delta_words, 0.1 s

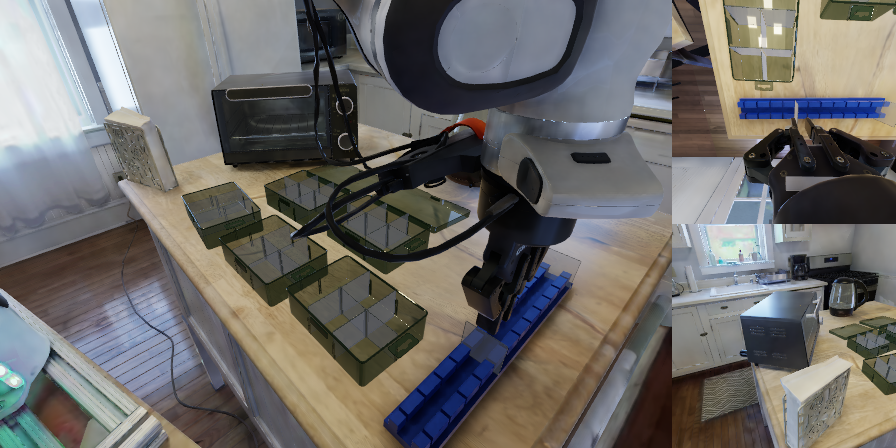R 159 289 262, 0 100 0, 75 0 66, 22. Camera 384, -2 54 84, 100 4 0

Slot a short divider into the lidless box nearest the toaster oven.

R left 4 down 11 tipaway 0 open 1
